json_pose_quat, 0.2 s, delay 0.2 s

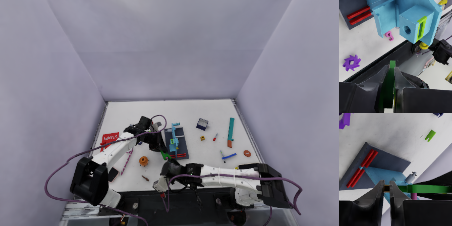R 182 34 133, 43 43 -79, 48 63 61, 10. L 247 55 155, 1 -72 -69, -1 -69 72, 10. Camera -55 41 878, 62 -2 -79, -4 -100 0
{"right": {"position": [0.182, 0.034, 0.133], "rotation": [0.138, 0.315, 0.893, 0.292], "gripper": 0.010}, "left": {"position": [0.247, 0.055, 0.155], "rotation": [0.392, 0.920, -0.002, 0.008], "gripper": 0.010}}

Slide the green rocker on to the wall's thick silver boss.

{"right": {"rotation": [0.138, 0.315, 0.893, 0.291], "gripper": 0.000}, "left": {"position": [0.247, 0.054, 0.156], "rotation": [0.393, 0.919, -0.002, 0.007], "gripper": 0.033}}
